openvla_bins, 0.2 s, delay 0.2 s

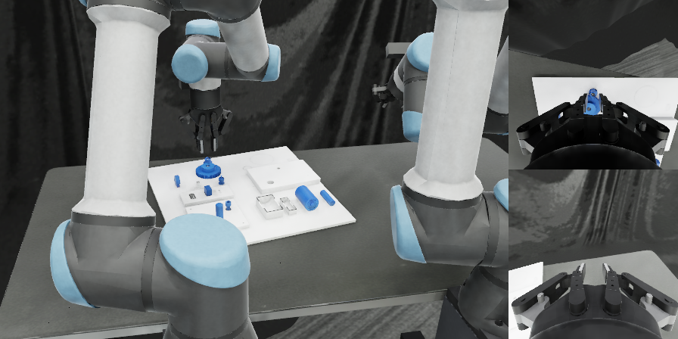R 330 -161 1298, 2 20 98, 100 0 -2, 34. L -117 -63 1375, -1 88 47, 94 -16 31, 24. Camera 661, 0 -88 -47

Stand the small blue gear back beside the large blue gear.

128 128 128 128 128 128 102 128 135 131 128 128 128 73
